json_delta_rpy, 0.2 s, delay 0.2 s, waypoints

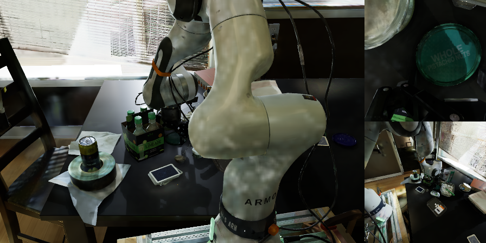R 576 78 7, 0 -1 -100, -67 -74 1, 88. Camera -491 229 772, 83 -15 -53, -18 -98 -1

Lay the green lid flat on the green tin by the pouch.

{"arm": {"position": {"x": 4.9, "y": -3.6, "z": -3.9}, "rotation": {"roll": 0.2, "pitch": 0.3, "yaw": 0.5}}}
